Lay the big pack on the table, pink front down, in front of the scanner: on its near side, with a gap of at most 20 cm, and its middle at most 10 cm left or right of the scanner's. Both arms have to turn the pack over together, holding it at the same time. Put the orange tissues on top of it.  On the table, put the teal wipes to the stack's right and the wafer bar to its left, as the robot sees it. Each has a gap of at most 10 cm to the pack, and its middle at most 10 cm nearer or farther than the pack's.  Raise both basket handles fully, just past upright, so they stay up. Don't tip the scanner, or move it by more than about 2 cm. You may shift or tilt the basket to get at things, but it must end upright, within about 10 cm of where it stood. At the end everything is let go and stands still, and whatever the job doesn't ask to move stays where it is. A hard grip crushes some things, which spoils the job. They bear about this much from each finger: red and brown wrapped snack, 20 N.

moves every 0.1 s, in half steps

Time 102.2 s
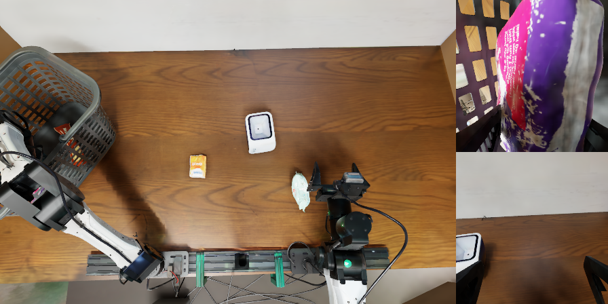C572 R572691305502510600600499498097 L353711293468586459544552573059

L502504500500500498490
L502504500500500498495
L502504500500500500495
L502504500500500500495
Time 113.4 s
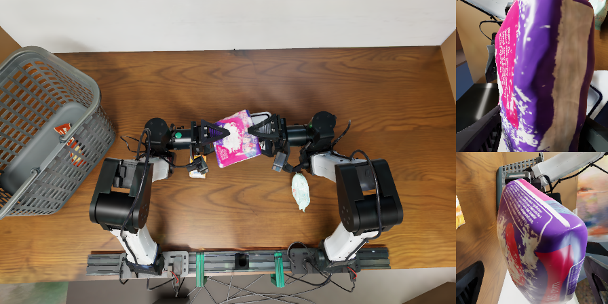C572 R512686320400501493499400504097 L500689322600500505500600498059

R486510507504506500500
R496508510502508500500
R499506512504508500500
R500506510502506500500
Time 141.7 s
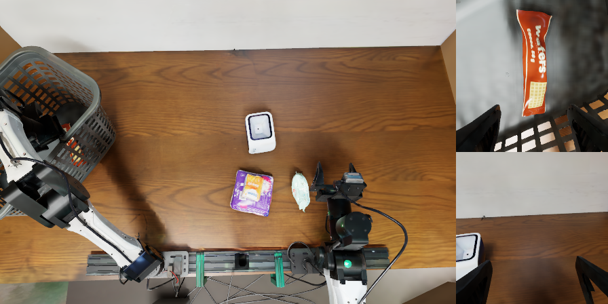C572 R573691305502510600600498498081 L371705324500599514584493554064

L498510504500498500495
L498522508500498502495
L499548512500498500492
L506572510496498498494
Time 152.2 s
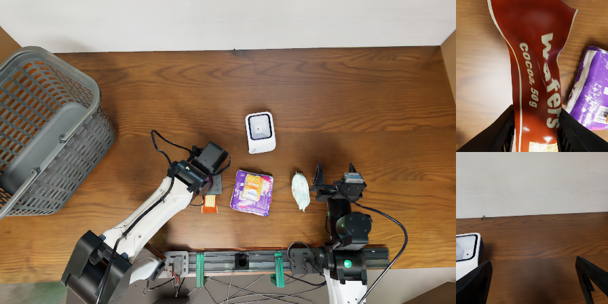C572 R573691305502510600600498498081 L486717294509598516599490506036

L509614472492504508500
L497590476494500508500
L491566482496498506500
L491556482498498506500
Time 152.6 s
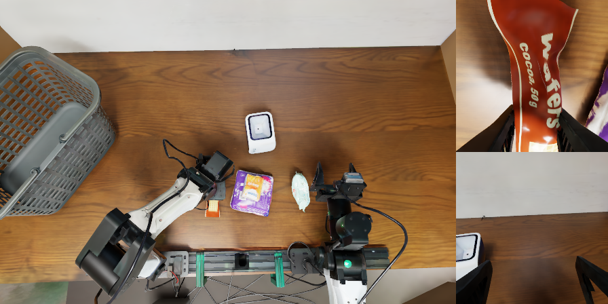C572 R573691305502510600600498498081 L487730293508599514600492504036

L491540482498498506500
L491528484498498506500
L493518486
L495514488
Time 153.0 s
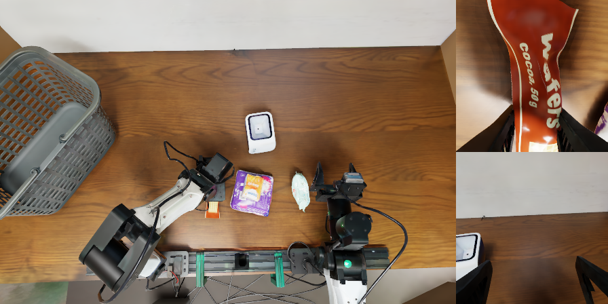C572 R573691305502510600600498498081 L487733293507599514600492504036

L493514486
L493514486
L492512490
L496506496
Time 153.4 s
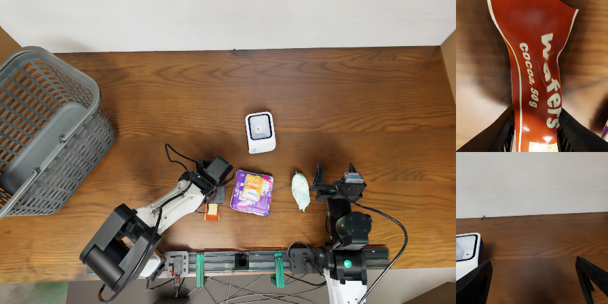C572 R573691305502510600600498498081 L486734291506599513600494505036

L498504500
hold
hold
hold
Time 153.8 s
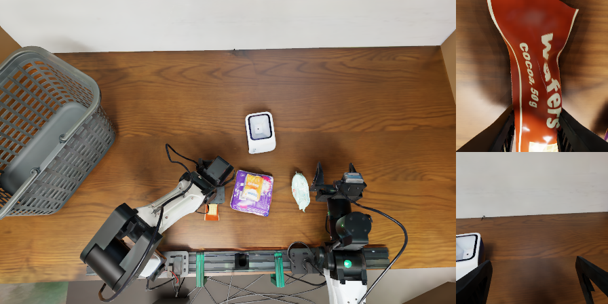C572 R573691305502510600600498498081 L486735291505599513600494505036

hold
hold
L500500500500500498526
L500500500500500500526
L500500498498500500514
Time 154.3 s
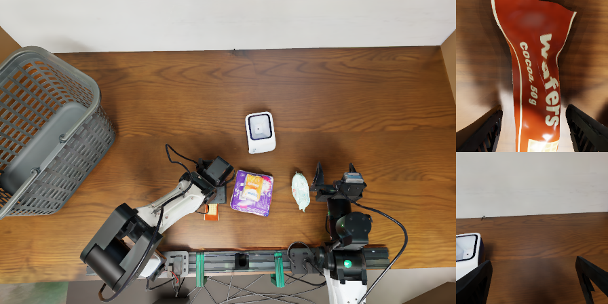C572 R573691305502510600600498498081 L486735291505599514600494505061

hold
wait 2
L500484498
L500468498
L504446502
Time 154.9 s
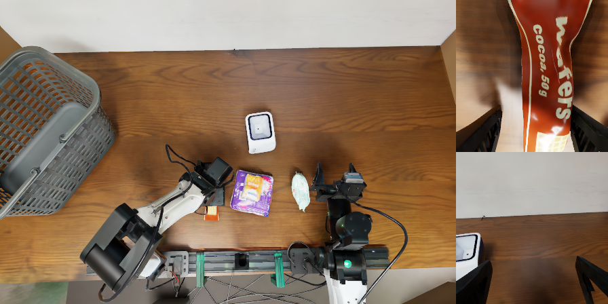C572 R573691305502510600600498498081 L484735288502600509600498505062

L515426515508500492500
L515390521513500489500
L507364518513502489500
L489338522515506485500
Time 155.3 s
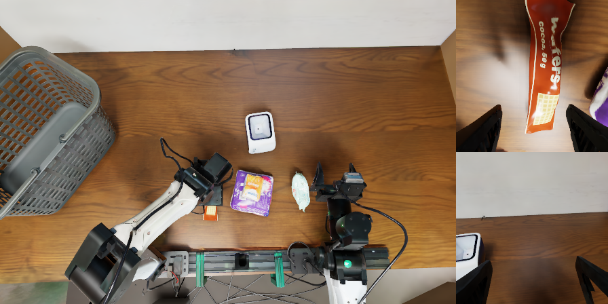C572 R573691305502510600600498498081 L483723287501600508600499506062

L477326527517510481500
L451328532519516481500
L439336531521520479500
L420348532523526481500
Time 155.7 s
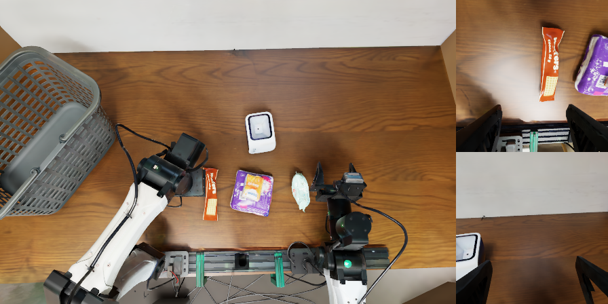C572 R573691305502510600600498498081 L474697289506599513600493505062

L413356530527530483500
L402366532533532485500
L396372533537534490500
L390382533540538494500
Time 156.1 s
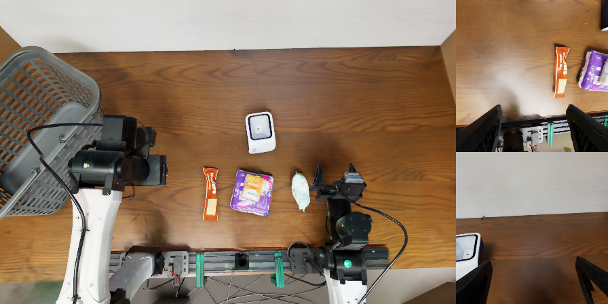C572 R573691305502510600600498498081 L452674294514596524599486501062

L388390535544542498500
L386404539546548502500
L388410541550552506500
L390416547554558510500
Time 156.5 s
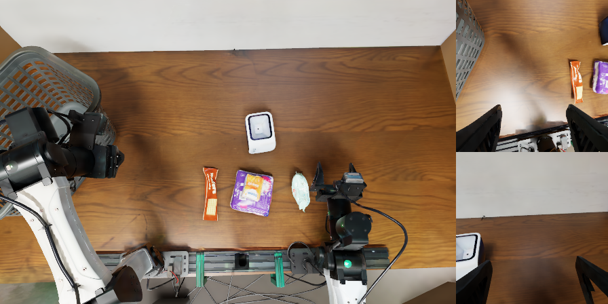C572 R573691305502510600600498498081 L429661300517590539598487488062

L392420549557560515500
L395432557561564515500
L399440564565566517500
L428470579556560505500
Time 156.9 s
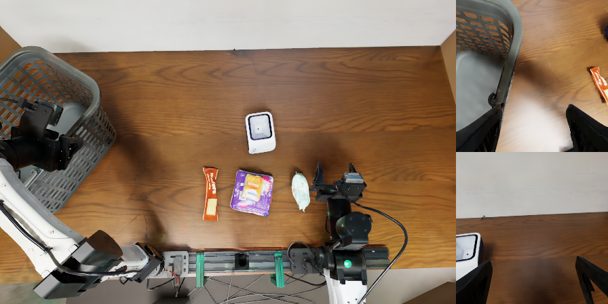C572 R573691305502510600600498498081 L410655307522582553594496467062

L458496592546552492500
L496512578531536487500
L519514561520520491500
L526494535518512497500
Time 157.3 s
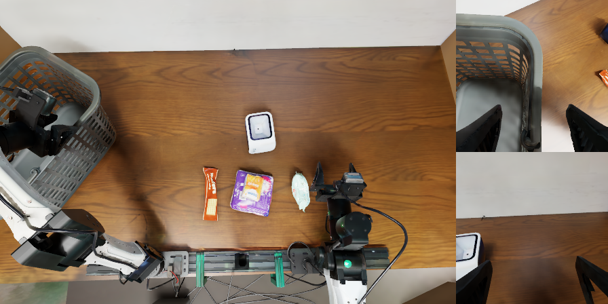C572 R573691305502510600600498498081 L403660319536574558586497450062

L527488517512508495500
L518478505510502494500
L514478505510502496500
L514478505510502496500
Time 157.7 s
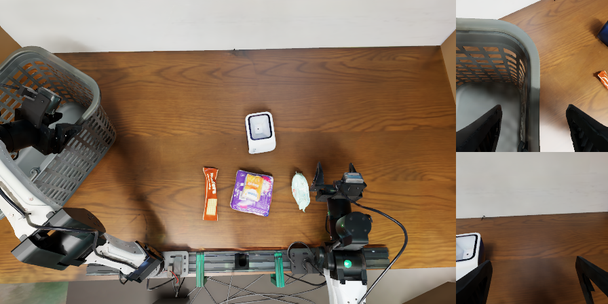C572 R573691305502510600600498498081 L405661321538573557585497448062

L514478505510502496500
L512480503510502498500
L508482500508502500500
L506488500
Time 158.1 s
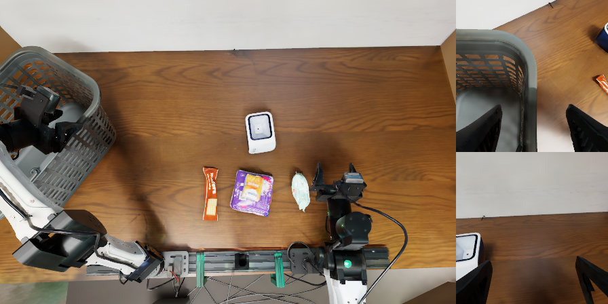C572 R573691305502510600600498498081 L406659321539570560585498447062

L502496500
hold
hold
hold
L502506504496500502495
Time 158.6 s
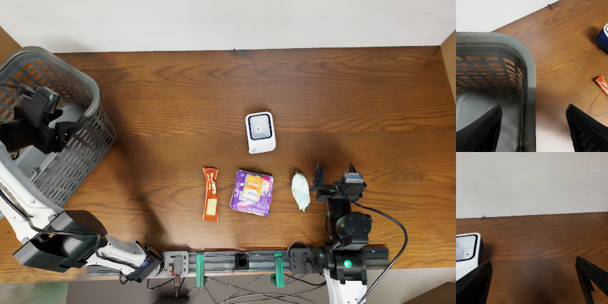C572 R573691305502510600600498498081 L406659321540569560585498447062

L506512508494500504495
L509522514492498506495
L509532518486496507495
L509534514482494507495
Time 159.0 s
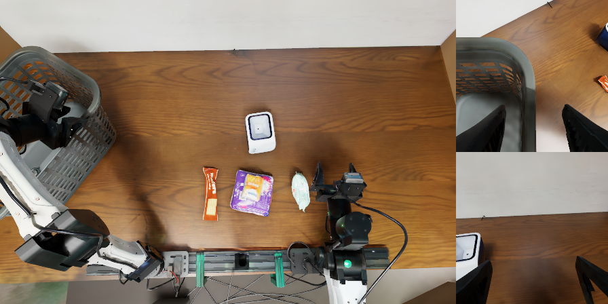C572 R573691305502510600600498498081 L409661325539571558583500445054

L507534512482494507495
L502532508484492507495
L500530506484492507495
L498526506486492507495
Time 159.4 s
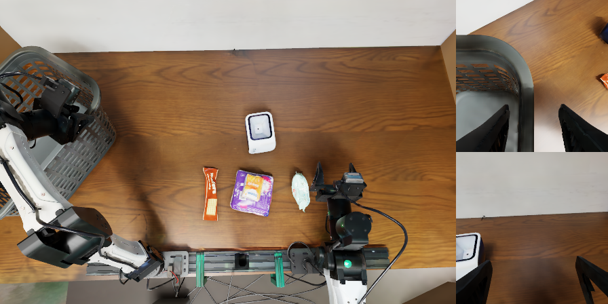C572 R573691305502510600600498498081 L411664327536575555584499446046

L498524506488494507495
L494520502490494506495
L492516498492494504495
L490512498492496502495
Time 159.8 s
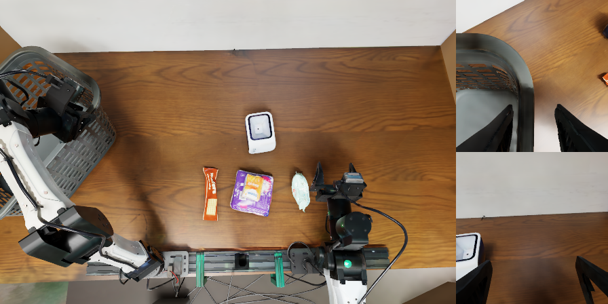C572 R573691305502510600600498498081 L412666328535577553584499446039

L492512498494496502495
L492510498494496502495
L492510498494496502495
L494508498
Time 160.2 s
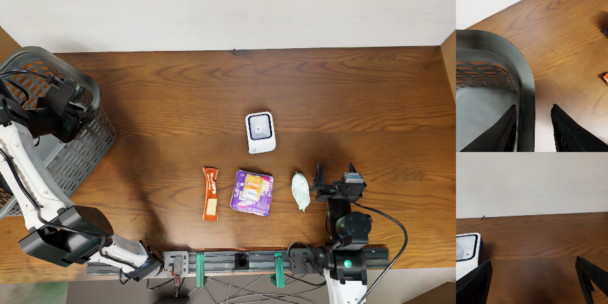C572 R573691305502510600600498498081 L411666328534578552585499447033

L496508498
L496506500
L498506500
L500504500
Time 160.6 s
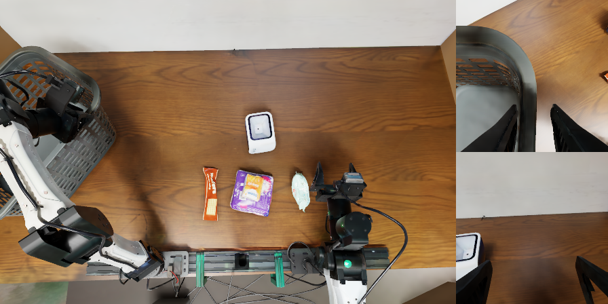C572 R573691305502510600600498498081 L411666328533579552585499448032

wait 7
L500502500500500500494
L500502500500500500494
L500502500500500500488
L500500500500500500488
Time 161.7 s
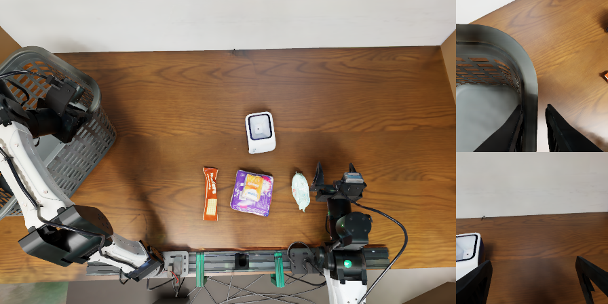C572 R573691305502510600600498498081 L411667328533579552585499448020

L500500500500500500488
L502500500500502500490
L502500500500502498492
L502498500500500498495
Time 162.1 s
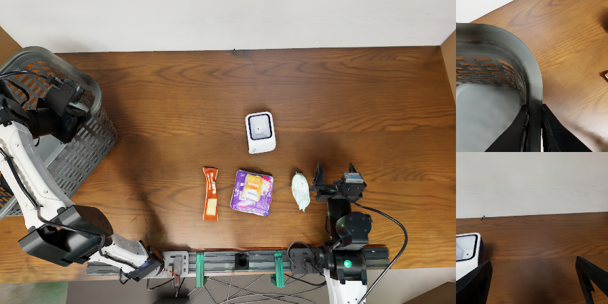C572 R573691305502510600600498498081 L411667328532579552585499448013

L500498502502500500495
L500498502502500500504
hold
hold
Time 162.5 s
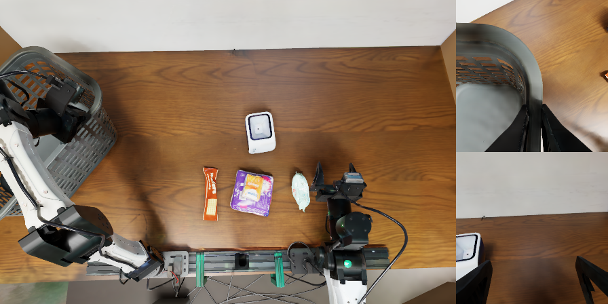C572 R573691305502510600600498498081 L411667328532579552585499448013

hold
L502496506504500496500
L504494510506498494500
L505490520510494492500
L507488530514490491500
L508484536515484489500
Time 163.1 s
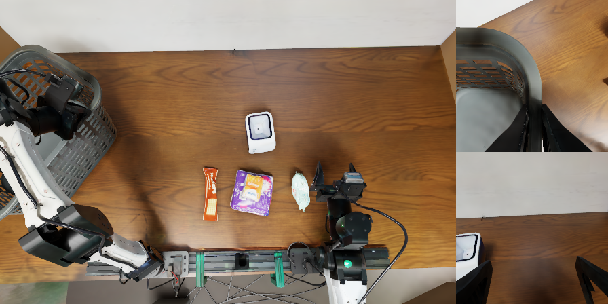C572 R573691305502510600600498498081 L410667331533576556587500450013

L512480539515482489500
L514482541510480490500
L516482543506480492500
L516484543502480494500
